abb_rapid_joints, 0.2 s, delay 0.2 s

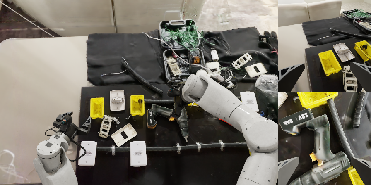R joints 5 -58 -33 -68 61 36 41, 531 -151 127, 11 25 -96, 92 -38 1, 89. L joints 91 -84 -117 -118 26 51 -64, 470 291 198, 79 -27 -55, -31 -95 1, 90. Camera 67 57 1244, 44 -3 -90, -5 -100 1
T_ROB_R: MoveAbsJ [5.4,-57.6,-33.1,-68.0,61.0,35.6,41.3], vmax, fine, tool0;
T_ROB_R: g_MoveTo 89.4;
T_ROB_L: MoveAbsJ [91.0,-83.7,-116.6,-118.2,26.3,51.0,-63.9], vmax, fine, tool0;
T_ROB_L: g_MoveTo 89.8;

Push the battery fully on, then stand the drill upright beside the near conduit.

T_ROB_R: MoveAbsJ [3.9,-63.3,-34.5,-60.9,59.4,33.8,46.4], vmax, fine, tool0;
T_ROB_R: g_MoveTo 89.2;
